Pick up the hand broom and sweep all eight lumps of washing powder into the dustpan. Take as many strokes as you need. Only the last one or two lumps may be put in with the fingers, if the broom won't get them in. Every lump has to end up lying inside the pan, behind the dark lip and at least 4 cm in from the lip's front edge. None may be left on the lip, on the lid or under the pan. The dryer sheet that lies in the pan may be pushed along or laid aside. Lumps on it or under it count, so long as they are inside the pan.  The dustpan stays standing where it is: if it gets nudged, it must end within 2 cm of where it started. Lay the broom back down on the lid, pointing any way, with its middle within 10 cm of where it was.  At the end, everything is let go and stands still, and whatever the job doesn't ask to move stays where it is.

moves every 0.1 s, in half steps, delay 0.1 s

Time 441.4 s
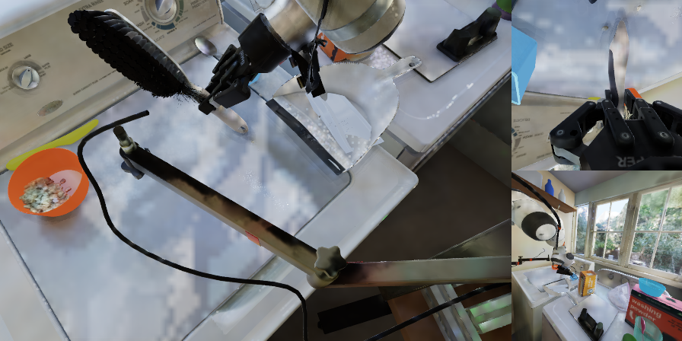C563 R477615340429565474512474404023e610508330

R489484522485476500490
R488492532485472500490
R487498535485472498490
R482504532484472496490
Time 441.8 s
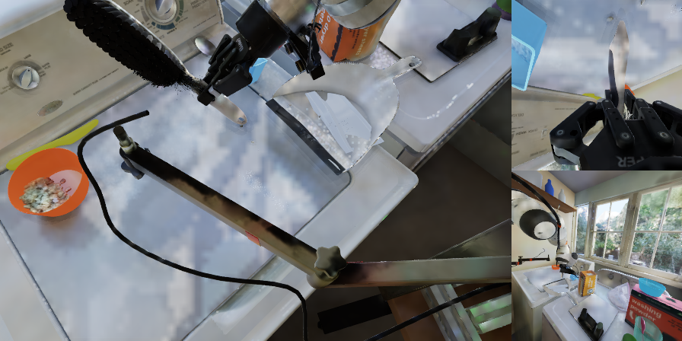C563 R477611342431563463522470407023e611508331

R479510520486480495490
R479522514489486497490
R481532507491488496490
R485532504493490496490
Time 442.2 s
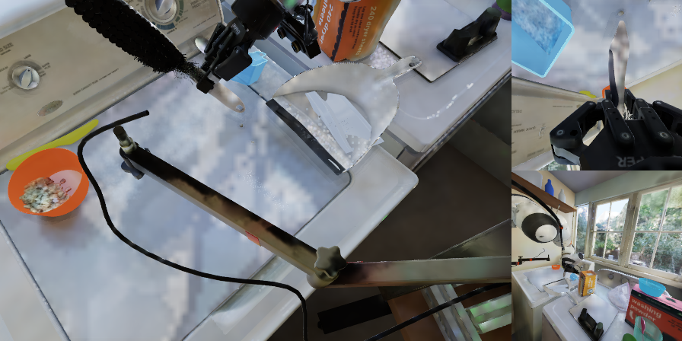C563 R476610346434560455531467411023e610511333

R488534503494492493490
R490534503495494495490
R492534502496496493490
R492532502497496495490
